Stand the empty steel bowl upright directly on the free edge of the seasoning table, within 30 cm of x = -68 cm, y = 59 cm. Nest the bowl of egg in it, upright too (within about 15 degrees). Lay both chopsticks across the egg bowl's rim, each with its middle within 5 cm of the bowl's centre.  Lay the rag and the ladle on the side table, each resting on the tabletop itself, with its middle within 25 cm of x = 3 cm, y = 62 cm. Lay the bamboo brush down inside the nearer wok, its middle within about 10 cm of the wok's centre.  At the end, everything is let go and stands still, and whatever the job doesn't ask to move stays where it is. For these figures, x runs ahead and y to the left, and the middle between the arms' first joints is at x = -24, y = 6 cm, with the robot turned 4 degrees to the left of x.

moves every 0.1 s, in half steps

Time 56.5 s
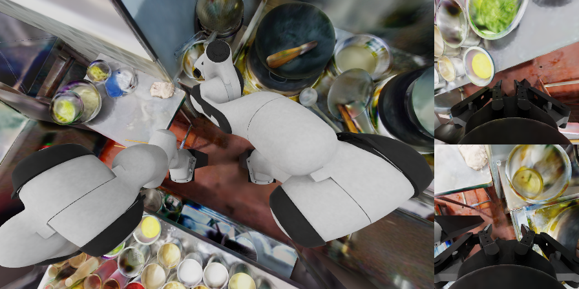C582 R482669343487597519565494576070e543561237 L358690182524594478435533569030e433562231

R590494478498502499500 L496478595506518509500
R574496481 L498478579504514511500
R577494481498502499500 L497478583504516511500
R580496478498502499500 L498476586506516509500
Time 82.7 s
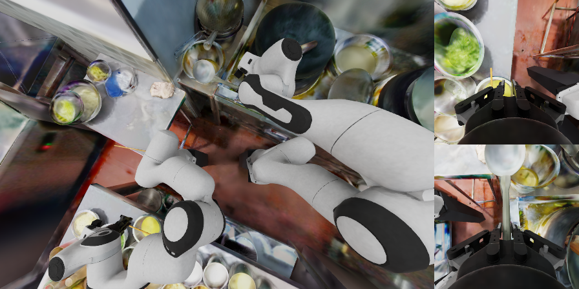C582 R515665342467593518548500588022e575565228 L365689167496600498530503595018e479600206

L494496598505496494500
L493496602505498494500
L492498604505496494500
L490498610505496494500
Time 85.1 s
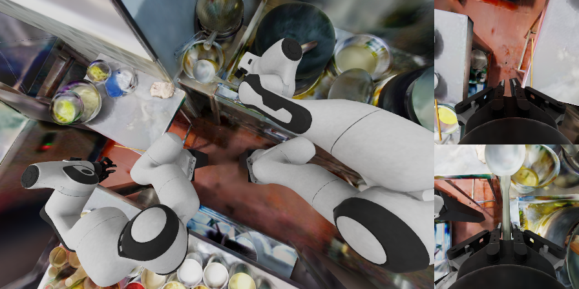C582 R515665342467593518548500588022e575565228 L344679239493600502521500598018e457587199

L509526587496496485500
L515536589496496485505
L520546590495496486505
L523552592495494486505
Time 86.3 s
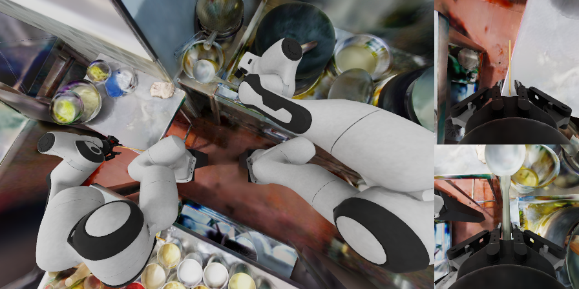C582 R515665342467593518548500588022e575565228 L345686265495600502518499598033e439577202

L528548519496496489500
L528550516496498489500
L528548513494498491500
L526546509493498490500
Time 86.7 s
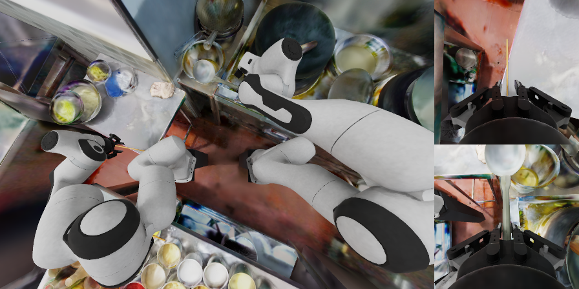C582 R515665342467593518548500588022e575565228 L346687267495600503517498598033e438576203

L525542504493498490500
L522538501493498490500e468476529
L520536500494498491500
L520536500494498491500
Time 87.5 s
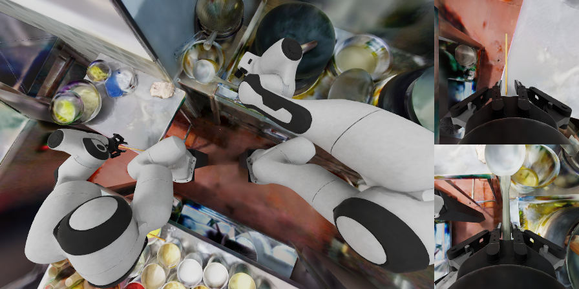C582 R515665342467593518548500588022e575565228 L348692268499600501517500599033e434574205

L505510496
hold
hold
L500494503
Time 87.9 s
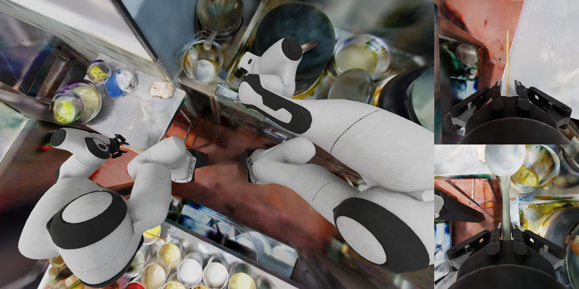C582 R515665342467593518548500588022e575565228 L349693267500600499517501599033e433572207

L500492503
L500492503
L500492503
L499494502
L499494502
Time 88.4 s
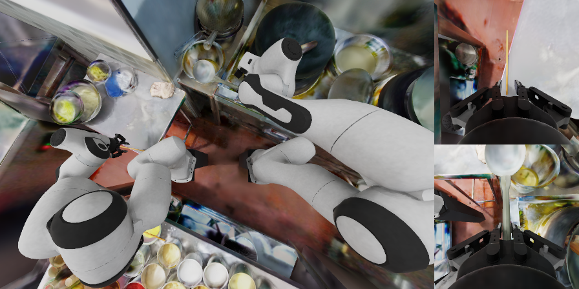C582 R515665342467593518548500588022e575565228 L349693268500600499516501599033e433572207

L498494499
L498494499
L498496499
hold
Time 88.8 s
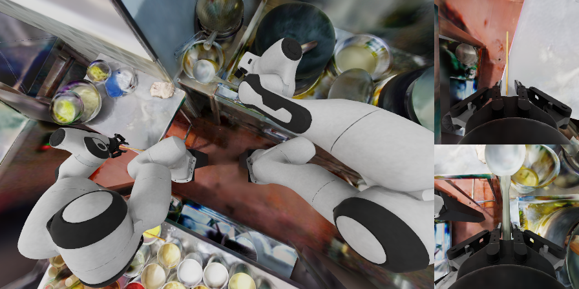C582 R515665342467593518548500588022e575565228 L348693268499600499516501599033e433572207

hold
hold
L504498498
L504500498
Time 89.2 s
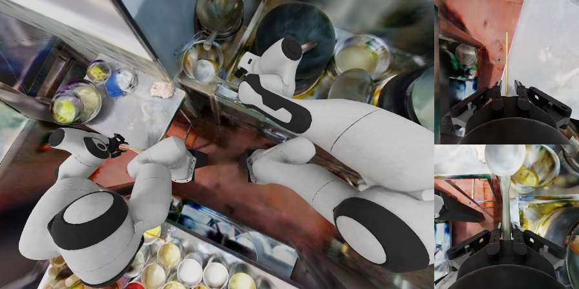C582 R515665342467593518548500588022e575565228 L348692268499600500516500599033e433573207

L505500496
L505502496
L505502496
L504502498
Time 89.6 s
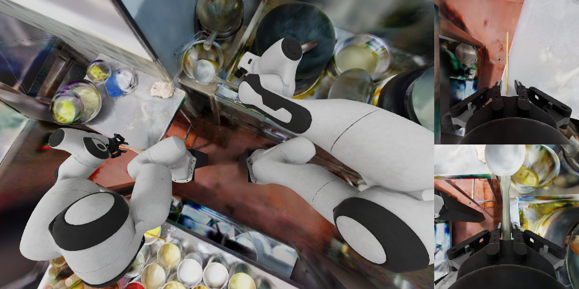C582 R515665342467593518548500588022e575565228 L348692268499600500516501599033e433573207

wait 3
L501516498
L500530497
L498560496
L494586495
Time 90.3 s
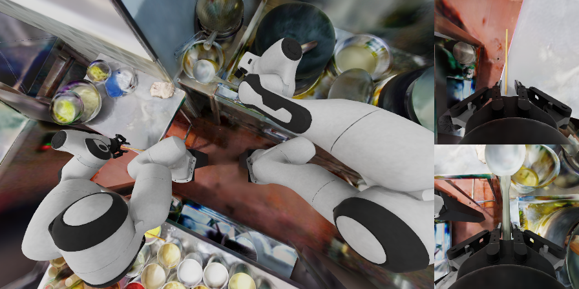C582 R515665342467593518548500588022e575565228 L350695268500600503515497599033e432572207

L489606492
L487602488492504501500
L482590484486506502500
L477568480485506504500
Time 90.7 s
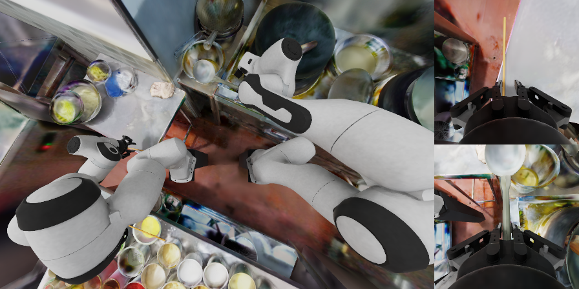C582 R515665342467593518548500588022e575565228 L351707269502600506514493599033e422568214

L474552481484506505500
L473534482486504505500
L470520483488504506500e459484554
L471512485491502506500e470490540
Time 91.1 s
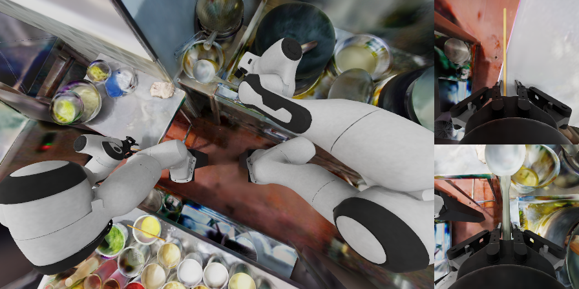C582 R515665342467593518548500588022e575565228 L352711268503600503516496599033e415565222

L471506485492502507500
L472506487492502507500
L472506487492502507500
L477506488492502507467
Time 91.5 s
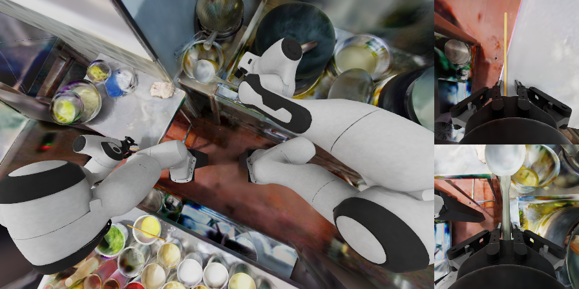C582 R515665342467593518548500588022e575565228 L350711268501600504516496599032e414565222

L484506488492502504467
L491506488493500502468
L498506493494500501483
L501504496
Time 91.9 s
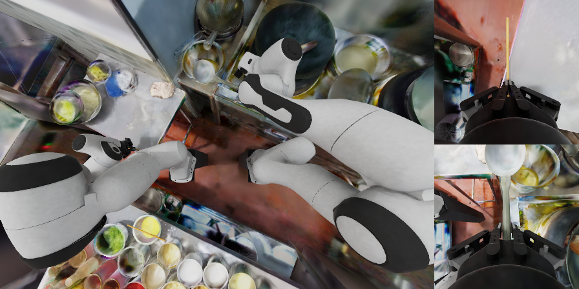C582 R515665342467593518548500588022e575565228 L347712267499600500518500598001e412564225

L505502496
L507502498
L510502497
L510502497
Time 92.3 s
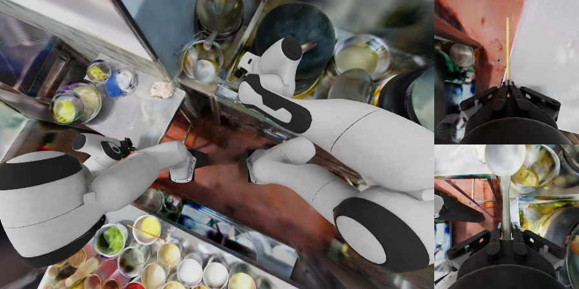C582 R515665342467593518548500588022e575565228 L347712267499600500518500598001e412564226

L510502497
L510502497
L510502497
L510486497
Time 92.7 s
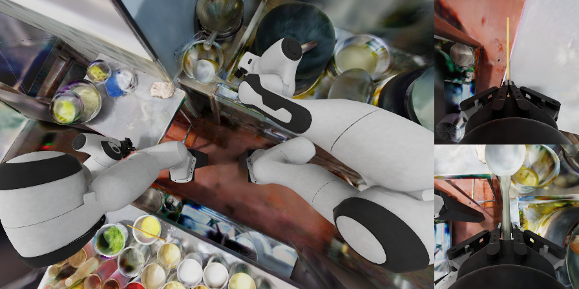C582 R515665342467593518548500588022e575565228 L347712267499600500517501598001e412564226

L510472497
L508448499
L506424509
L500412520510498503499
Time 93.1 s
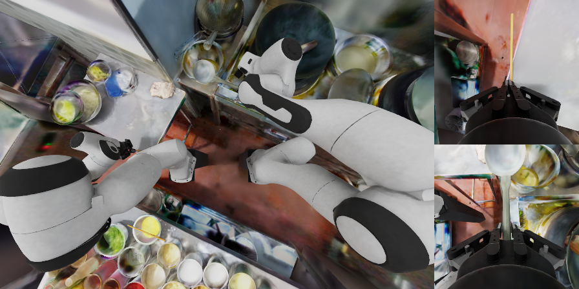C582 R515665342467593518548500588022e575565228 L349709264502600494517506598001e417565223

L495408524515498504499
L493426522515498504499
L494446521515500504499
L496462519512500504499
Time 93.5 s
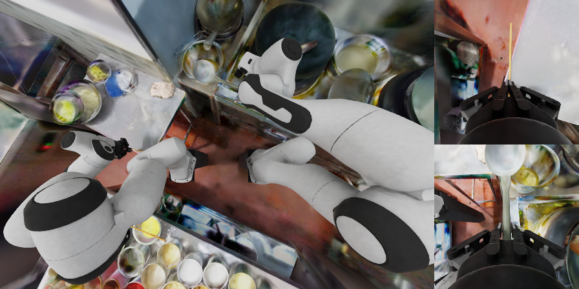C582 R515665342467593518548500588022e575565228 L348702265501600497516503599001e425568213

L497472518509502502499
L499476514506502502499
L499478514506502502499
L499478514506502502499
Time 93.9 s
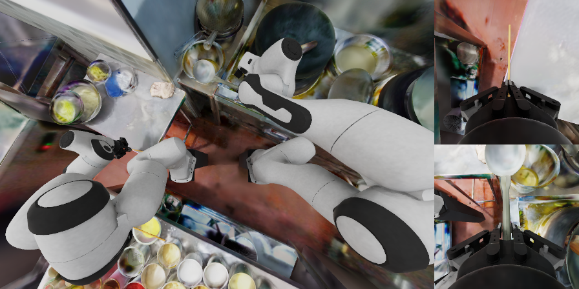C582 R515665342467593518548500588022e575565228 L348700266500600497517503599001e426569212

L499482512507500500499
L501488508507500500499
L501494506
L502498504
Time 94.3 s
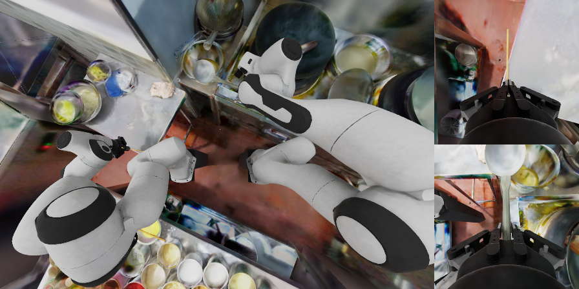C582 R515665342467593518548500588022e575565228 L347698267499600500516501599001e428571209

L506504502
L504506501
L504506501
L501504498
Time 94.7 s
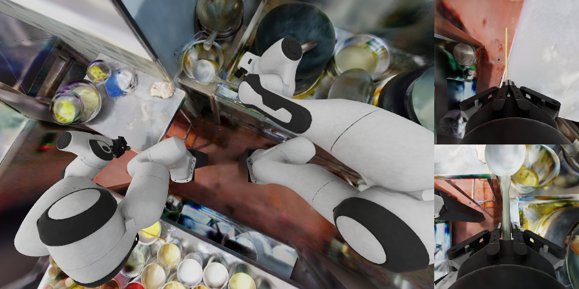C582 R515665342467593518548500588022e575565228 L348698267499600500517500599001e429571209

L500504497
L497504498
L497504498
L497504498
L497504498
L502514494498500496525
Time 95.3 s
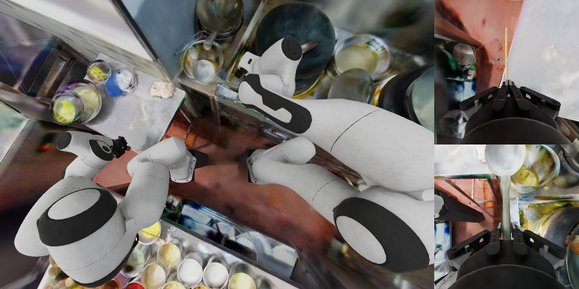C582 R515665342467593518548500588022e575565228 L349698267500600501517499599001e429571209

L507522490498500493525
L506522492496500495525
L508524493496500495512
L507524498496502495500
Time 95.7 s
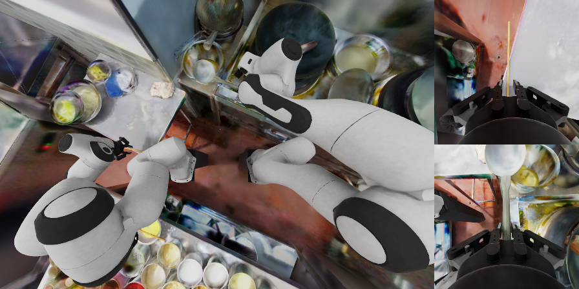C582 R515665342467593518548500588022e575565228 L350700265503600500516499599026e428571209

L507524500
L506524502498502496500
L505524504e469492511
L503524502498502496500e467494510
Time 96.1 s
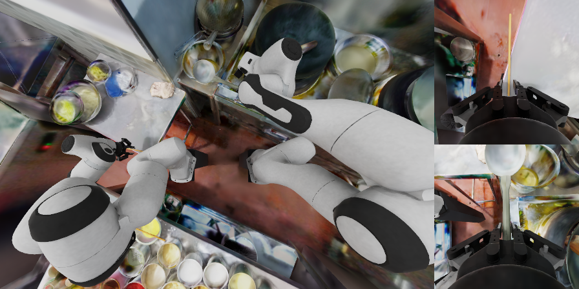C582 R515665342467593518548500588022e575565228 L352703264506600500516499599026e426570210

L503520502
L498514503
L492508501
L490506500496502502500
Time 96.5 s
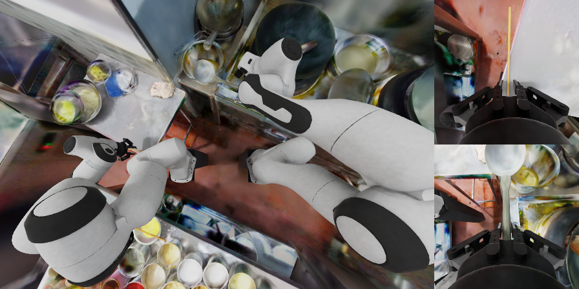C582 R515665342467593518548500588022e575565228 L353705264508600501516498599026e425571210

L489506502495502504500
L489506502495502504500
L489504502495502504500
L490504497
L491500496
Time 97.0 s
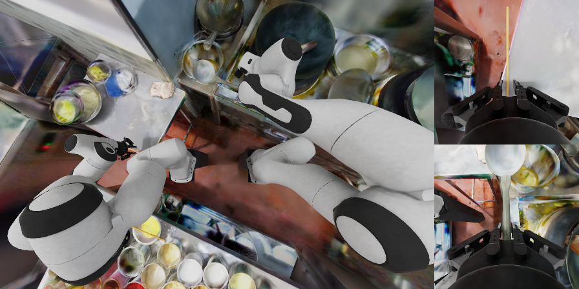C582 R515665342467593518548500588022e575565228 L353705265508600500518499598026e423570211

L491498496
L495498496
hold
hold
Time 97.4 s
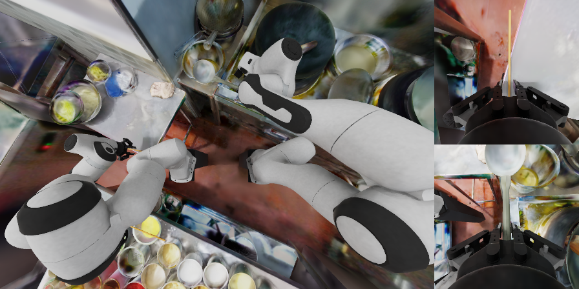C582 R515665342467593518548500588022e575565228 L352705264507600498517501598026e422569212

hold
hold
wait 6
L505512504
L506524505
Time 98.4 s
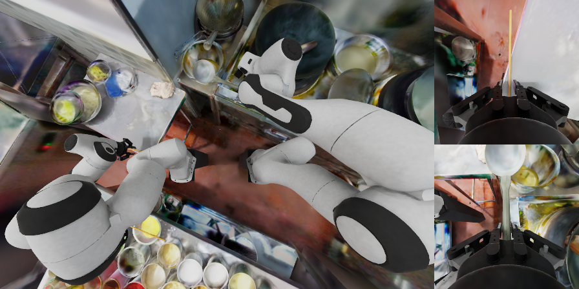C582 R515665342467593518548500588022e575565228 L352706264506600498517500599026e422569212

L508536506
L509546504
L507546500
L503542492493502500500
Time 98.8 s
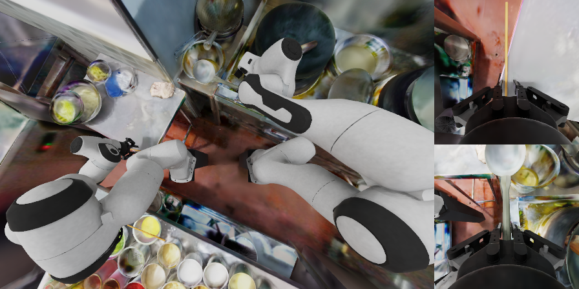C582 R515665342467593518548500588022e575565228 L353710266507600503516496599026e418569213

L500530490490502500500e459480551
L497518488492502501500e471486538
L494510491493500500500
L492506491
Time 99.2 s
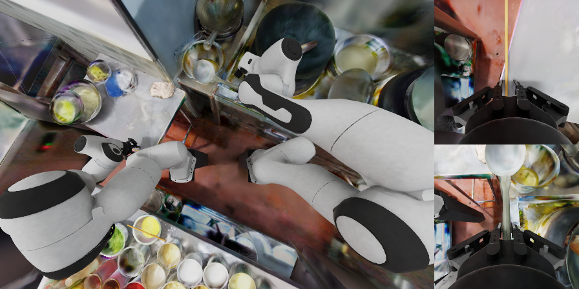C582 R515665342467593518548500588022e575565228 L354713266507600501517498598026e414567217

L492504491
L490504493
L490502493496500502474
L492502494496500502474
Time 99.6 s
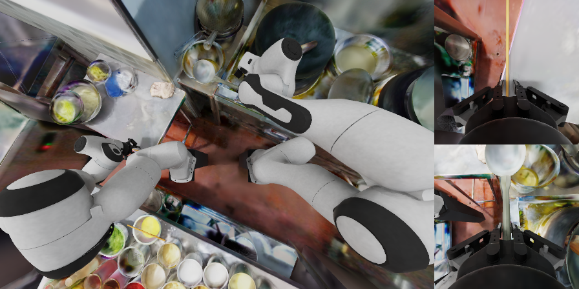C582 R515665342467593518548500588022e575565228 L354713265507600500517499599017e414567218

L494502495497500500475
L497502498497500500490
L501502498498500499493
L503502500500500500493
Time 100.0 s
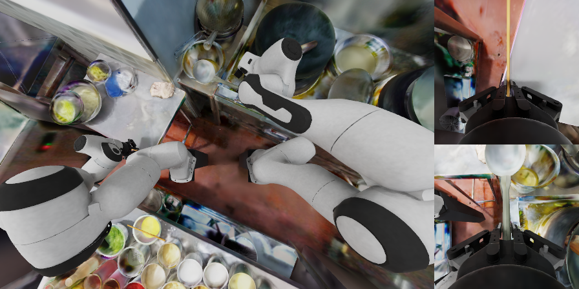C582 R515665342467593518548500588022e575565228 L353713265506600499517500598007e413566219

L504502498501500498493
L504502498
L504502498
L504502498
L506500499
L503486500
L503470500
L500446500
L498424503
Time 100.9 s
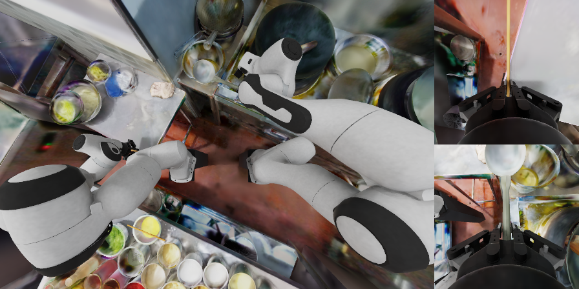C582 R515665342467593518548500588022e575565228 L353712263507600495518504598007e415566219

L496414509507498500493
L494410515512498501493
L496428515512498501493
L499446512512500501493
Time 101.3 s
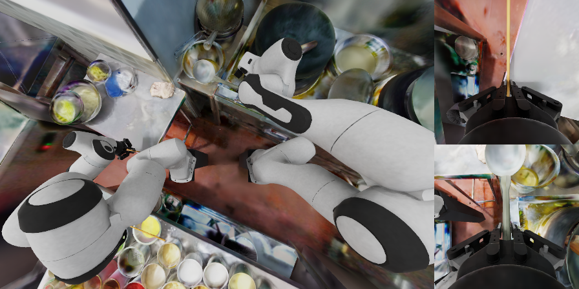C582 R515665342467593518548500588022e575565228 L352704264507600495517504598007e423569213

L501462508510500500493
L502472507507500500493
L502476504507502500493
L502476504506502499493
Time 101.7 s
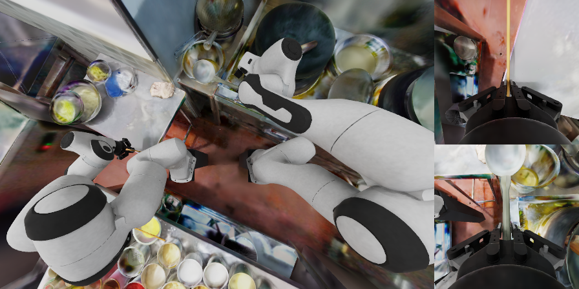C582 R515665342467593518548500588022e575565228 L352702264507600496517503599007e425570210

L501476506507502500493
L500478507506500502493
L497482508508500503493
L497488508506500502493
